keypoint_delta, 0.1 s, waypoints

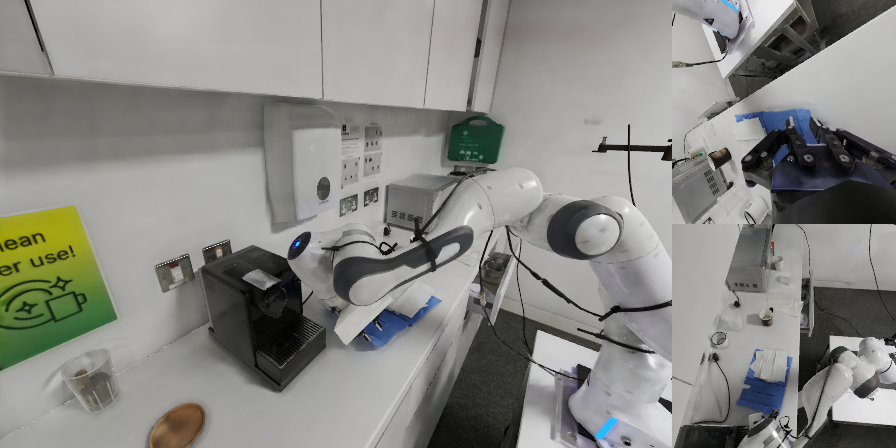R 92 516 555, 50 84 21, -75 54 -39, 32. Camera 590, 0 36 93, 100 1 0

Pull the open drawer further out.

R501475494528479519468521485
